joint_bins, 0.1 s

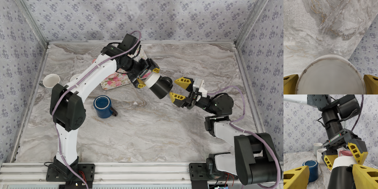R joints 6 72 18 74 -59 13, 266 -129 258, 39 90 16, 91 -41 7, 52. L joints -35 116 109 -54 33 -67, 359 -39 195, 4 -67 -74, 42 -66 62, 72. Camera -162 -1 958, 50 0 -87, 0 -100 0

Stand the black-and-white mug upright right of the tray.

133 129 129 126 130 123 142 132 122 122 128 134 114 84
